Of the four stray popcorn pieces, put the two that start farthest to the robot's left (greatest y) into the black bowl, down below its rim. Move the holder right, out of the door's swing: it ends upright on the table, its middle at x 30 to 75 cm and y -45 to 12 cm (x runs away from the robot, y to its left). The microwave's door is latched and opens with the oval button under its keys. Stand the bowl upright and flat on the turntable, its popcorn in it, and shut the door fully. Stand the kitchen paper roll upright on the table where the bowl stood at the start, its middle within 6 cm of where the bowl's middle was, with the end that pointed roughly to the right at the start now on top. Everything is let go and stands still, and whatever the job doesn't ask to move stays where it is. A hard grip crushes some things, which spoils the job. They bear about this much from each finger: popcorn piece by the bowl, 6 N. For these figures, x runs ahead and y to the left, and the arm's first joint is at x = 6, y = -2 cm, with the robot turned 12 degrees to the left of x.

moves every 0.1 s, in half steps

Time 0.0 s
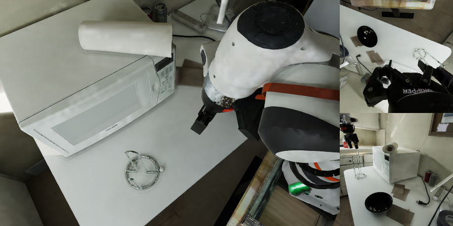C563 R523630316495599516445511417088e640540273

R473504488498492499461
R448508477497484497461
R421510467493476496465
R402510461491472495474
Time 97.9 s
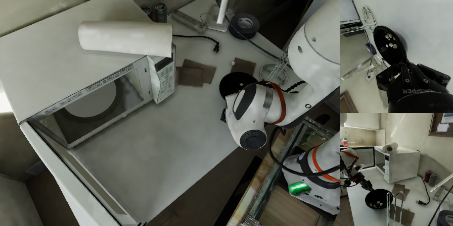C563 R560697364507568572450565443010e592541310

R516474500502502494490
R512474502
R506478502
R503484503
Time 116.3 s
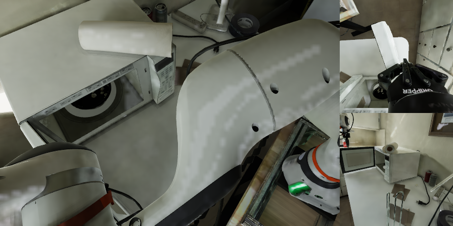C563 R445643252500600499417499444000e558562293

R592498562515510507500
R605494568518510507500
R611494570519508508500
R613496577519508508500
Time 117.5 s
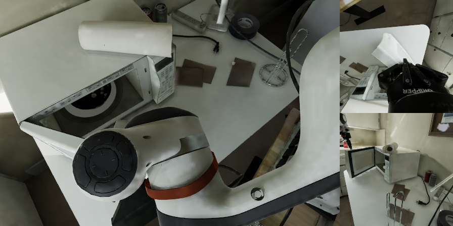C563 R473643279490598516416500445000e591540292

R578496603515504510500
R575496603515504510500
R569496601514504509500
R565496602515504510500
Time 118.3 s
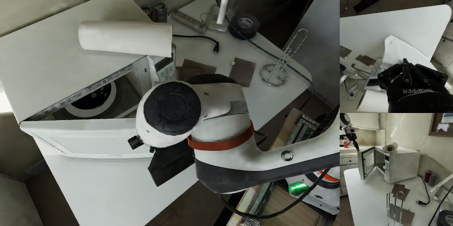C563 R485643307483595526415499447000e607536288

R542496609518502510500
R533496609516500509500
R528496610515500507500
R521496605512500505500
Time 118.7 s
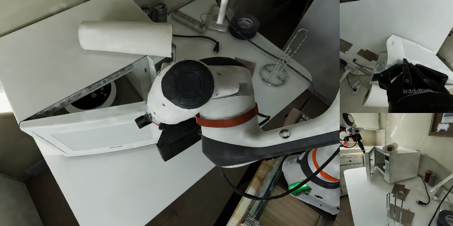C563 R487643322480593531415499447000e609536288

R513496603510500503500
R505498599507500504500
R496500594506500502500
R488504589
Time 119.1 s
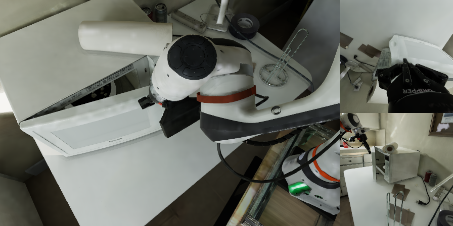C563 R488642335479592533415499447000e608536291

R480504585
R473502585
R469502583
R467502582
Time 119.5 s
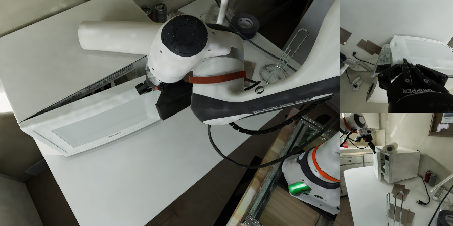C563 R485642346479592533415499447000e604536295

R468504572
R471504562
R473504553
R477502549
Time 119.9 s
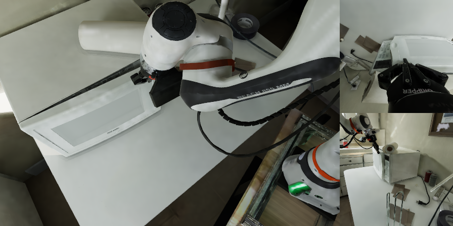C563 R481642353479592532415499447000e600538299

R478500547
R477498552
R475496560
R471496565506502502500
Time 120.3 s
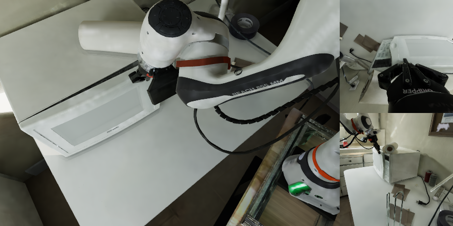C563 R480643355479592532416499446000e598538301

R473496563506502502500
R475496557506502502500
R480496551507502501500
R482496545507502501500
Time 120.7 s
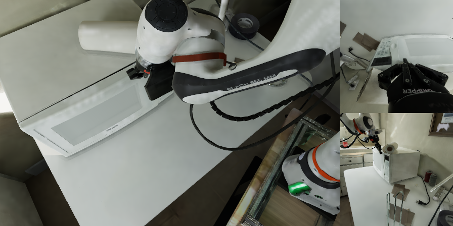C563 R478643358479592532416499447000e596539302

R488496539507502501500
R489496535
R500500500500500500500
hold
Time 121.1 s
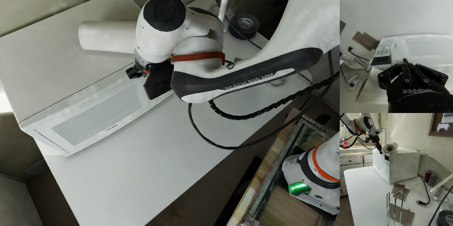C563 R478643358479592532416499446000e596539303

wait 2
R518484481497500503500
R538470464496502507500
R542454460490502521540
R549446458484504531540
R555444463480506539540
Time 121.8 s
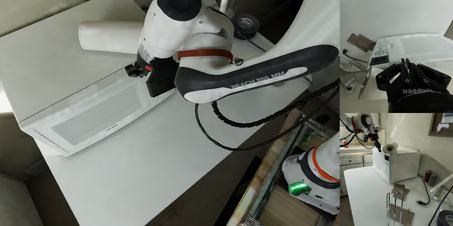C563 R477637355469591526416487447016e601537299

R559446471479506543540
R557448473478508544535
R554452467478508544526
R551452465478506544517
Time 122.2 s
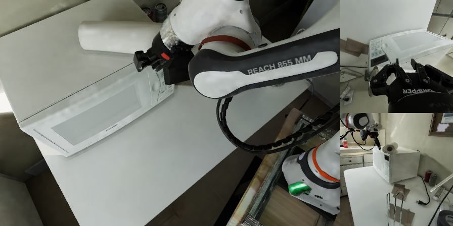C563 R481628354449584518421462452052e611535294

R549454463478506544508
R554454470477506546500
R562456476475506545500
R575460492475504545500
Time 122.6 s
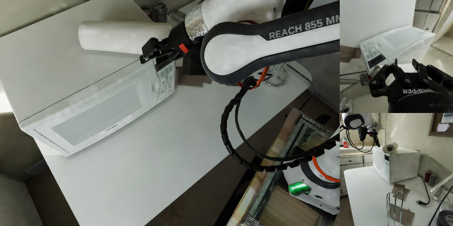C563 R484620354431571512431440460056e622535295

R585462504473504545500
R595470515474502541500
R598476517473500538500
R593482514476500535500
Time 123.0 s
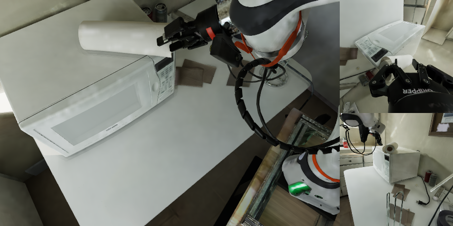C563 R496614363419558509443425467056e637538304

R587488511476498535500
R583492507476496535500
R577494508474496533500
R572498508472494539500
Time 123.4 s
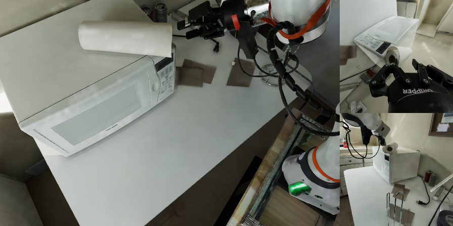C563 R508611373412546509453416474056e653545310

R561500505471494541500
R545504493473492538500
R530510486472492539500
R517512480472492539500
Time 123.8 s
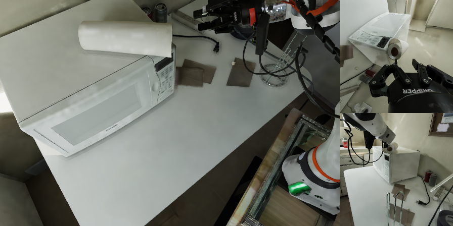C563 R517610381406532507467407481056e665555316

R508516475473492538500
R498516472473492538500
R492514469475492536500
R486512470476492535500
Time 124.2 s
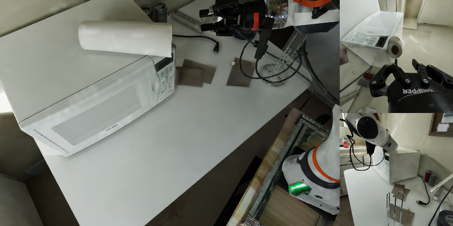C563 R521613384402519506480403488056e673565323

R483510470477492533500
R481508473477494533500
R481508473477494533500
R479508472480492530500
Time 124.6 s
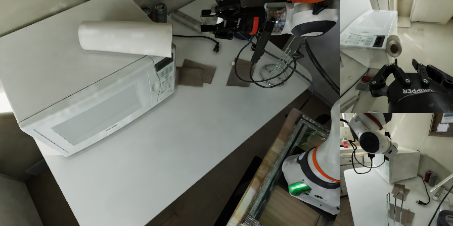C563 R521614386401508506491401493056e677574329

R477506468483492523500
R477502462486492517500
R474500460487492512500
R474502457487490510500
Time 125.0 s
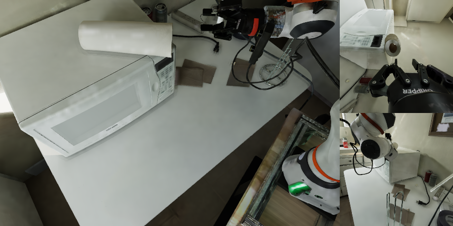C563 R522614387400503506497400495056e679580331

R474506457488490508500
R474508457488490508500
R477508462489492507500
R486506473492494504500
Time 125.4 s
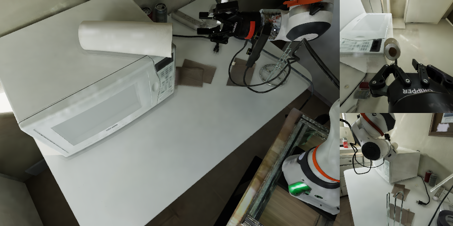C563 R518615383400501503499400499056e679581333

R496502483
R504500493
R507500498
R507502501
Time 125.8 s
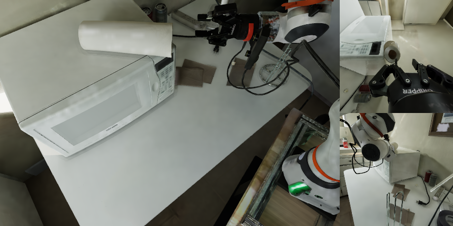C563 R518615382400499501501400501056e679583335

R507502501
R507502501
R506502500
hold
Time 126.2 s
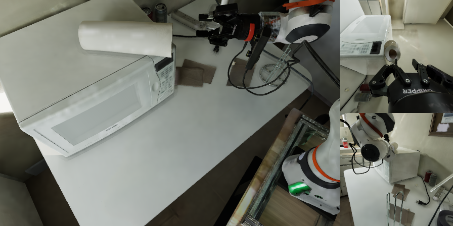C563 R519615382400500502500400501056e679583334

hold
hold
hold
hold
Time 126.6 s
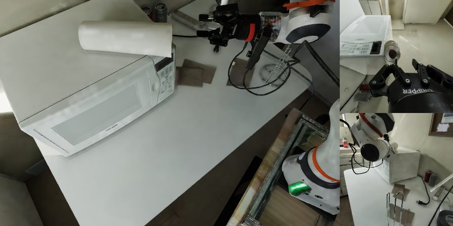C563 R519615382400500502500400500056e679583334

hold
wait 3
R483506501
R466510500
R449514499
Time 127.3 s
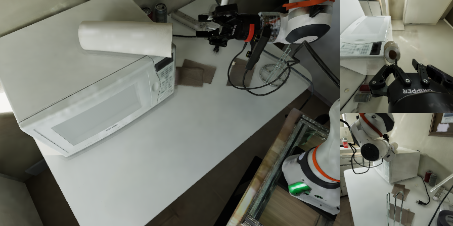C563 R517615381400500501500400501056e678583335

R433520501500502500500
R430520509
R432520513
R452516517
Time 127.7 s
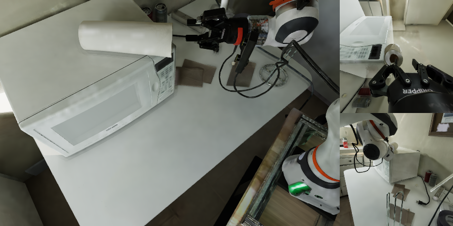C563 R509617379400501501499400500056e673584342

R469512518
R484508518
R491506516
R483506514
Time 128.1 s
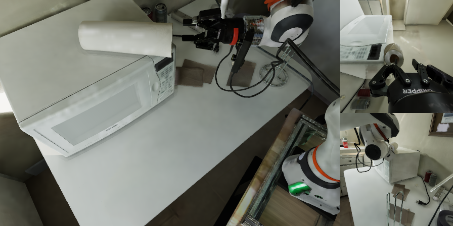C563 R507617380400501501499400500056e671585345

R474508512
R465508510
R461508509
R459508508
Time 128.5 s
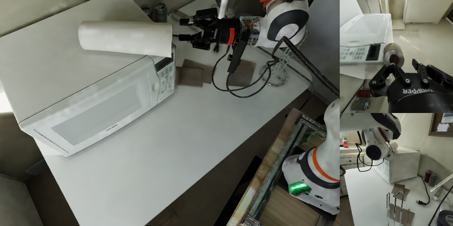C563 R504617380400500502500400501056e669586348

R461506509
R461508509
R463508510
R463510510
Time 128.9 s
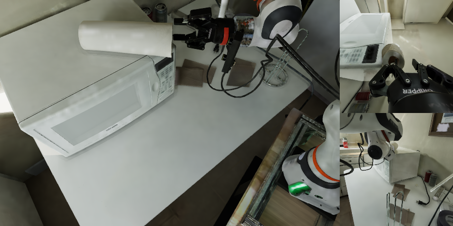C563 R500617380400499502501400502056e665586351

R461510509
R469510508
R477510509
R482510509505502497460
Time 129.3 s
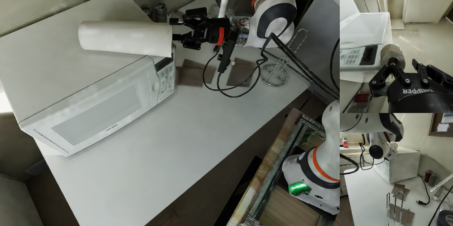C563 R497617381400499502501400502054e663586353

R488510508505502497460
R489510507503502497460
R489508507503502497460
R488506505504502498467
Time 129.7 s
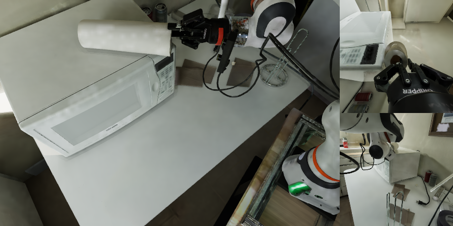C563 R497618381400500503500400501022e662585353

R489502504503500500476
R493500502503500500480
R499500502500500500481
R502500501500500500481
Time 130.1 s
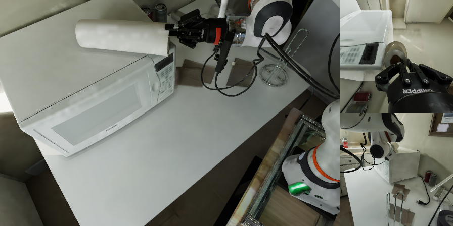C563 R495618382400500503500400500018e660584354

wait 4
R503478500
R503456500
R503438500
R504428498
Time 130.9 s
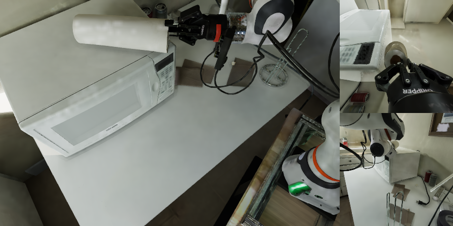C563 R495613382400499503501400499018e660583353

R507446498
R507468498
R508488499
R508496499
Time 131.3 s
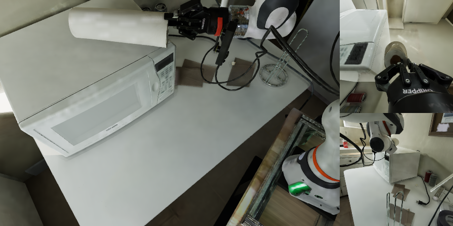C563 R495609382400499503501400499018e660581352

R510496501
R510494501
R508494499
R507494498
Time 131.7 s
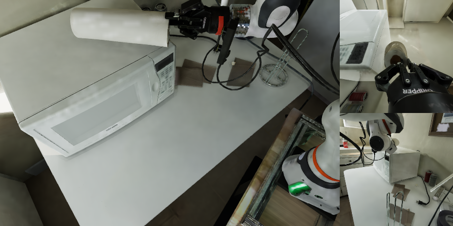C563 R495608382400500503500400500018e660581351

R504496495
R502500494
R500502494
R500502494
R501502496
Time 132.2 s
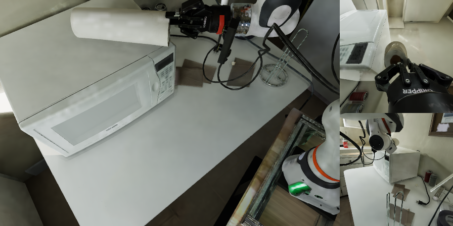C563 R496608382400500503500400501018e661581351

hold
hold
hold
hold
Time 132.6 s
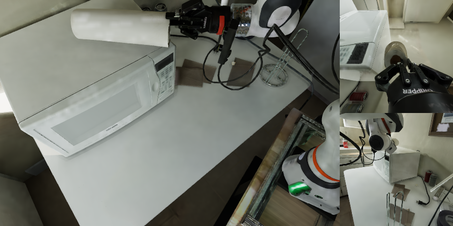C563 R496608382400501503499400500018e661581351

hold
R520480517500500497490
R543462533499500492490
R562444550499502489490
R558446543496502492490
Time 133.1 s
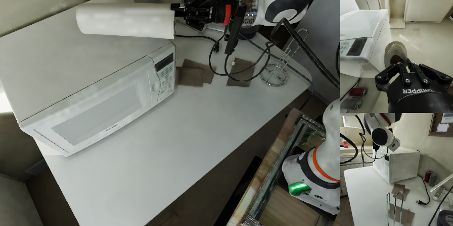C563 R501603387400504503496400499018e664579347

R571444547498502487490
R575448548497500482490
R581448556498498475490
R589454559497498466490
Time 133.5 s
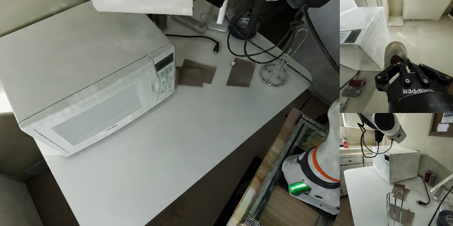C563 R514590396400507503493400500018e670568331

R589460562497500461490
R583468560496500458490
R576472556496500458490
R570474551497500461490
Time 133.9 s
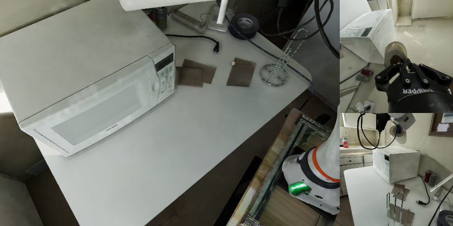C563 R529584402403525503475403500018e666553311

R573478541498502456490
R579480533498502453490
R560484525498500462490
R559494514497500461490
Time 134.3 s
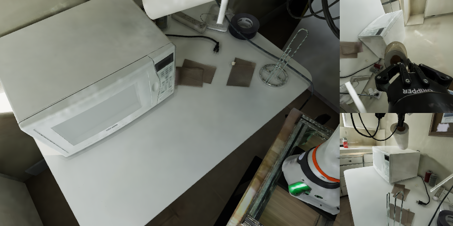C563 R540583405411545503455411501018e660547300

R560502504498500456490
R564512489499500449490
R566516480500500448490
R564522473498500446490
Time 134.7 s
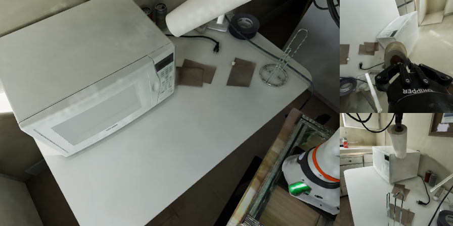C563 R550587401425567502433425502018e655544293

R563526469498500446490
R562528466498500446490
R561528465500500448490
R561528465499500449490
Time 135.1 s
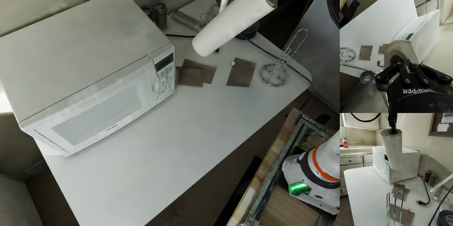C563 R560594395448585502415448503018e651542287

R561528462499498449490
R562530461497498448490
R560530460497498448490
R555538457499498449490
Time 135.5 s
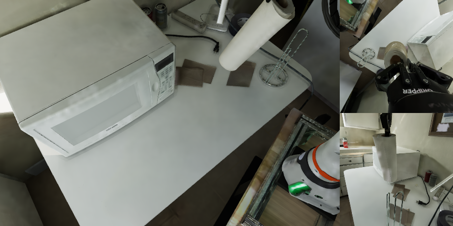C563 R570600388474597501404474504018e648541283

R550548456499498449490
R533536467498498465490
R512548473498498475490
R495558478499496483490
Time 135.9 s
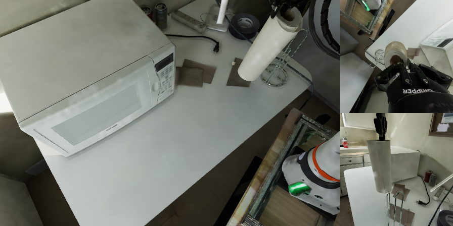C563 R575608382494600501400494505018e645540281

R488574477497496485490
R486556486501496490490
R475558492
R465560494
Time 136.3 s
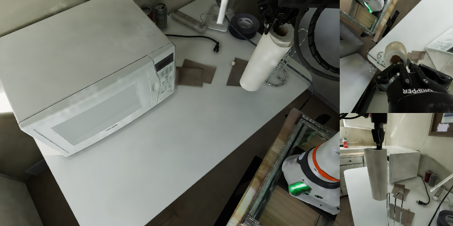C563 R573619379501600499400501504018e643539282

R457570495
R463556497
R463560497
R460562498
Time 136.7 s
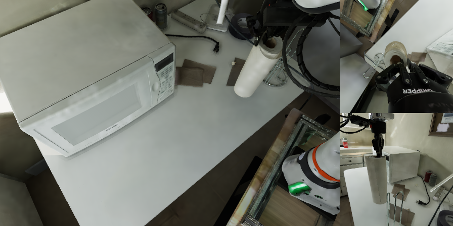C563 R569630377502600500400502504018e640538284

R460560498
R464558499
R472550500
R475538502
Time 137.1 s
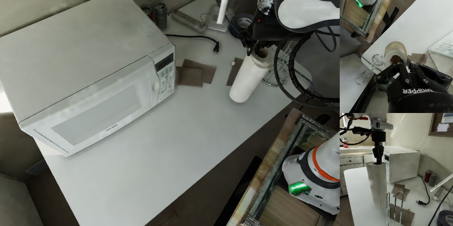C563 R567639377502600501400502504018e637537286

R479520503498498506490
R481504504498498506490
R482494506499498507490
R482492506499498507490
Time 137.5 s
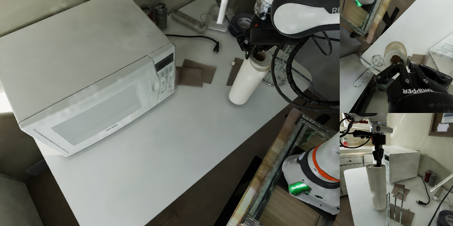C563 R566643376503600500400503504018e635537287

R482500506499498507490
R482508506499498507490
R483510504499498507490
R486514501498498506490
